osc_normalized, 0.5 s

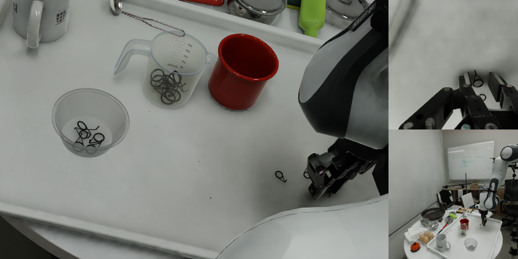R 450 -122 19, 0 0 -100, -57 82 0, 30. Camera -93 177 705, 64 -11 -76, 14 -95 26

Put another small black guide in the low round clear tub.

[0.002, 0.002, -0.001, 0.012, 0.008, -0.001, 0.99]
